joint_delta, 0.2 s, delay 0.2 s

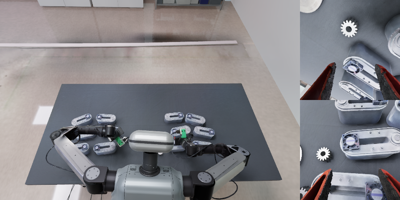R joints 9 123 -29 -76 -84 87, 358 -207 130, 65 18 -74, 20 -98 -6, 59. L joints -24 126 -38 38 86 52, 353 240 129, 31 -5 -95, -58 78 -23, 58. Camera -129 7 1303, 57 1 -82, 5 -100 2

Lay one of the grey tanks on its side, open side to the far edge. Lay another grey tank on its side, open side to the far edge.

R487512483458514489499 L498500476510500620500
